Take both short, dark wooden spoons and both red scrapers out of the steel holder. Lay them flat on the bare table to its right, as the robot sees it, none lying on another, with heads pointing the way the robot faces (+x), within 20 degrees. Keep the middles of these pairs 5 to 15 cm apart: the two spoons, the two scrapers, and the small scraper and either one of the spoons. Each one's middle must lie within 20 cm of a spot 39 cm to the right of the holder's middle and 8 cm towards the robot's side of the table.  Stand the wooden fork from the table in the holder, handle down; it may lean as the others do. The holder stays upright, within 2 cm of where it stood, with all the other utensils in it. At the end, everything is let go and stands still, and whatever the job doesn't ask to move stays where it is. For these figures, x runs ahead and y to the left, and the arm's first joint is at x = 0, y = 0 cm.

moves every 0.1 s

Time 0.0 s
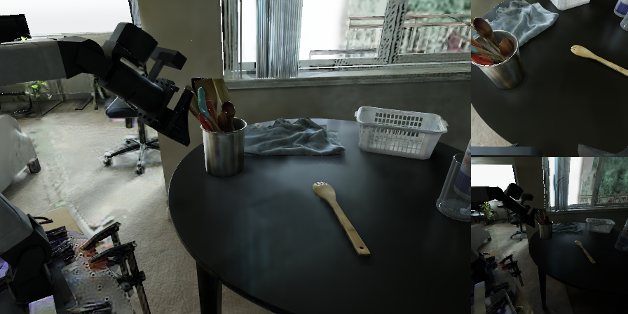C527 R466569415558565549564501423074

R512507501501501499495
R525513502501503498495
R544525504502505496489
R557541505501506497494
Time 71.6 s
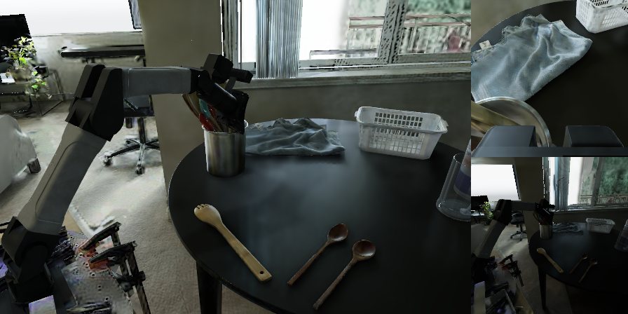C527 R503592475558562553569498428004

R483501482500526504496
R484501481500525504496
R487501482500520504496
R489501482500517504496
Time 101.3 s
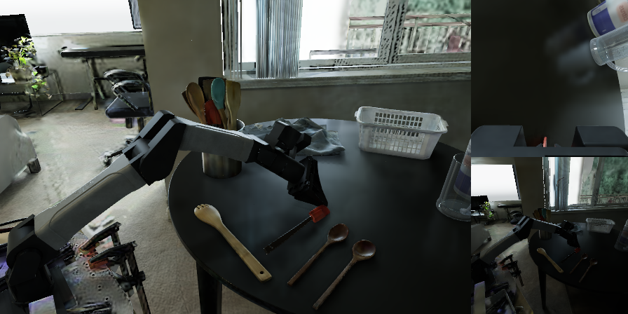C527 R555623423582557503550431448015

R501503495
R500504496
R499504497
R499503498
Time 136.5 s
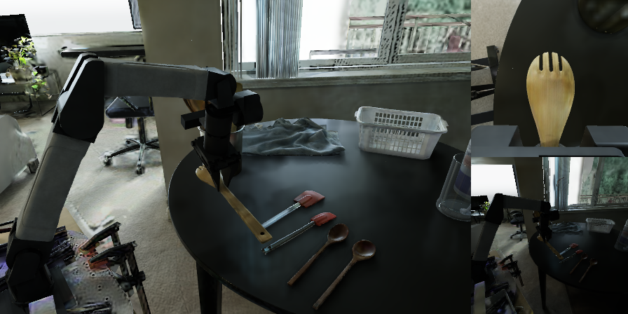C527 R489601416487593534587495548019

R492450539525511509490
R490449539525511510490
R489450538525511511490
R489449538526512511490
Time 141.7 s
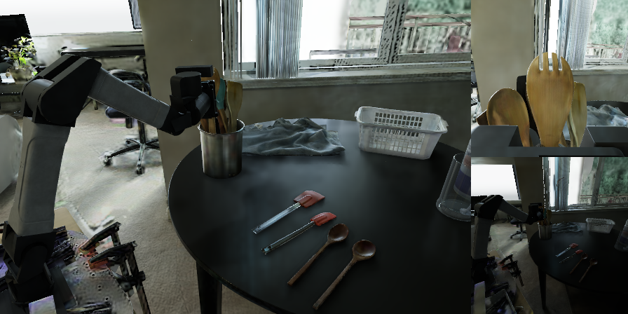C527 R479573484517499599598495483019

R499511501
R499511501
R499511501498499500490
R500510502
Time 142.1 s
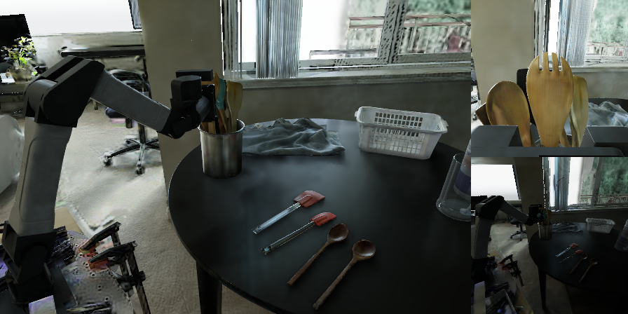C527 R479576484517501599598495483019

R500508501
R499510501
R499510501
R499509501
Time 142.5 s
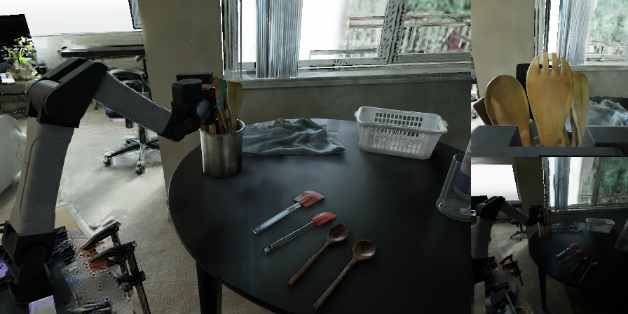C527 R479579484517501599598495483019

R499509501
R499509501
R498507501
R498508501
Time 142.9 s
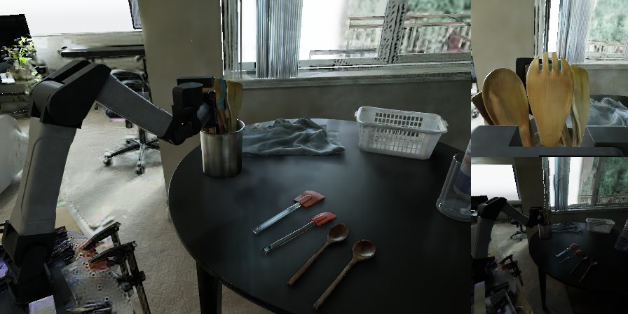C527 R479581484517501599598495483019

R498509501
R499507501
R499507501
R499508501
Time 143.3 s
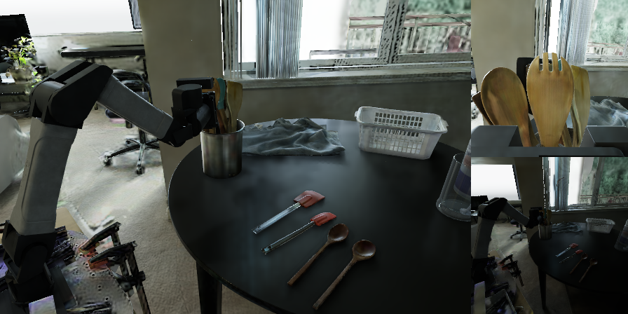C527 R479581484517500599598494483019

R499508500
R499508500
R499508500
R499507500
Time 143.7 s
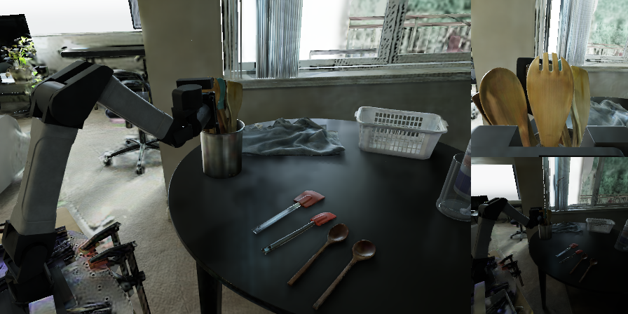C527 R479581484517500599598494483019

R499507500
R499507500
R499507500
R500500500500500500490
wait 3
R499501502499500499490
R498501504497500499490
R496502507495500498490
R495503510493500497490
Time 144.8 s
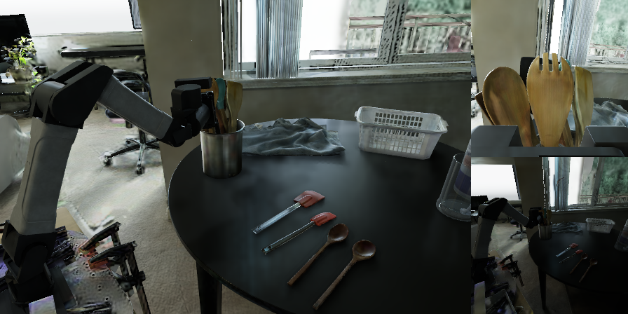C527 R478581486516500599598491484019

R497503508494501498515
R499502505495501500515
R501501502497501501513
R504494501
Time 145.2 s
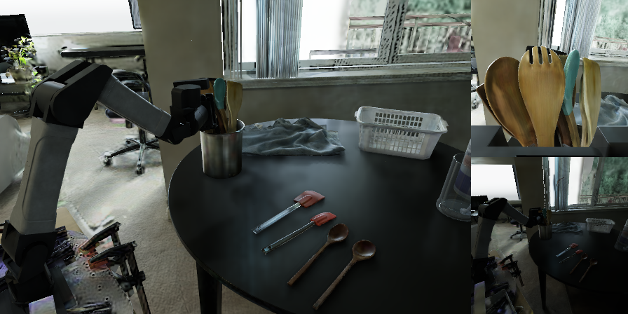C527 R477585487516506599598490485033

R504490502
R503489502
R503489502
R502487496
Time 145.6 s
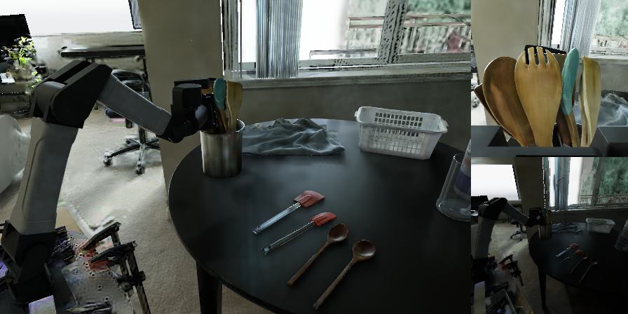C527 R477585487516507598598491485033

R500486489
R498483477
R496479465502500498500
R494471453503500497500
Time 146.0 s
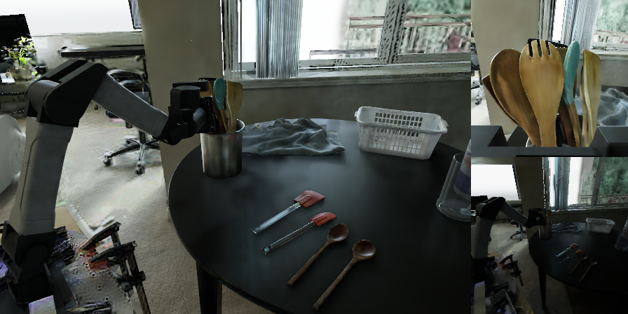C527 R475586482516510598599493485033

R495462447505500496500
R494460447505500496500
R492464451504499496500
R491472459503498497500
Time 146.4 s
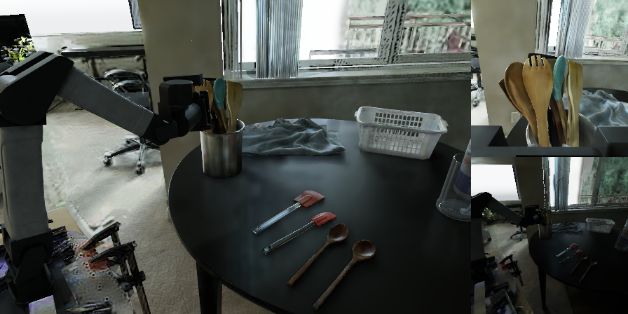C527 R475578468518507598598491483033

R490480465502498498500
R491487474
R492491480
R494492487
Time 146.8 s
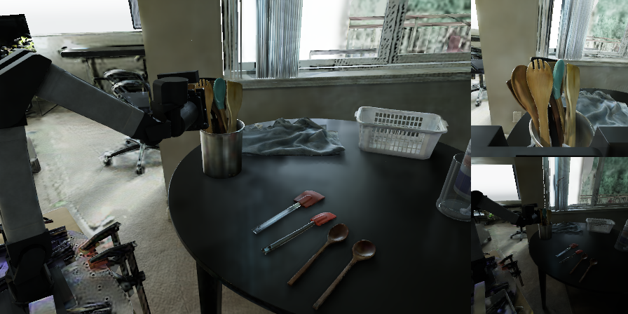C527 R473574461517507598598491484033

R495492490
R496491491
R496491491
R497490491
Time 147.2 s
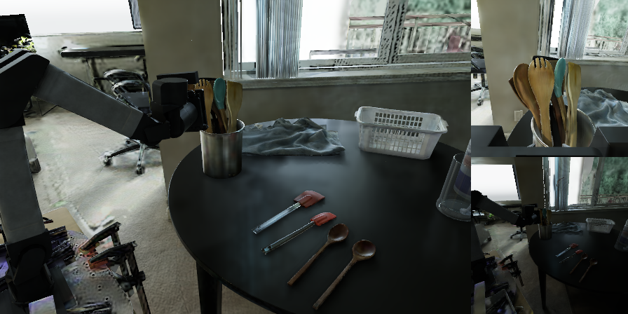C527 R473574460516507598598491484033

R498490493
R499492497
R499497499
hold
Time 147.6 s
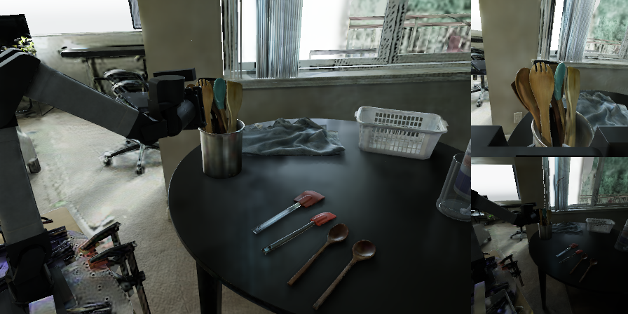C527 R472572458516506599598490484033

hold
hold
R501498501
R501498501
R501498501
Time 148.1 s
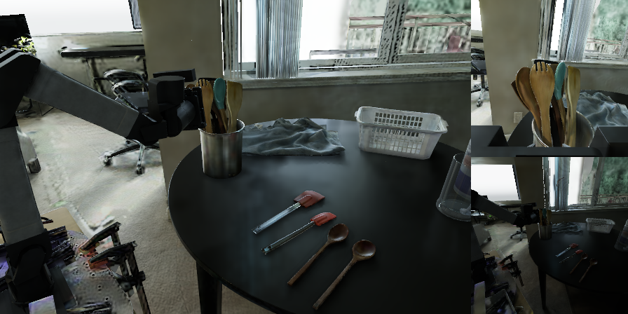C527 R472572458516505599598490484033

hold
hold
hold
hold
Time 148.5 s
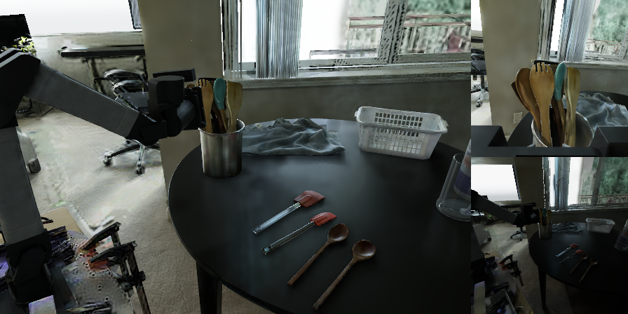C527 R472572458516505599598490484033

hold
hold
hold
hold
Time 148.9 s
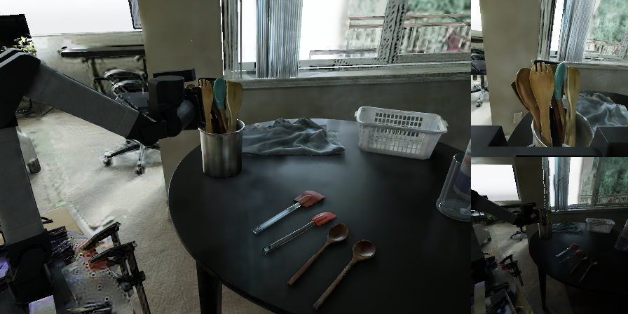C527 R472572458516505599598490484033

hold
hold
hold
hold
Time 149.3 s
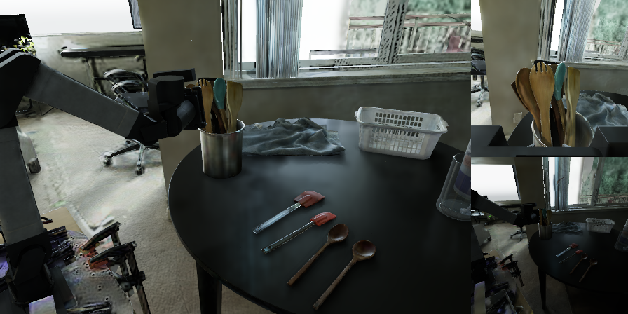C527 R472572458516505599598490484033

done
